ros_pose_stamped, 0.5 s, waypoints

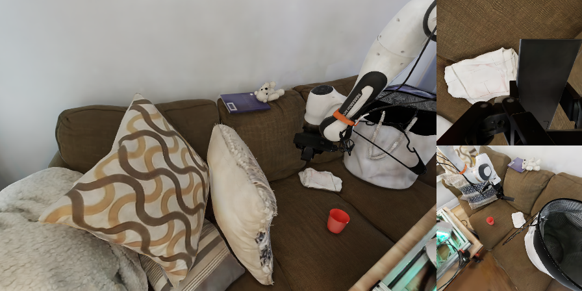R 555 -94 261, 8 -27 -96, 86 50 -7, 43. Camera 70 722 855, 69 -46 -56, -52 -85 6
pose: {position: {x: 0.5552, y: -0.0943, z: 0.2615}, orientation: {x: 0.490, y: 0.860, z: -0.100, w: 0.103}}
gripper: {position: 0.0426}

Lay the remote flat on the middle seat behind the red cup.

pose: {position: {x: 0.5056, y: -0.0373, z: 0.0789}, orientation: {x: 0.614, y: 0.760, z: -0.172, w: 0.123}}
gripper: {position: 0.0029}
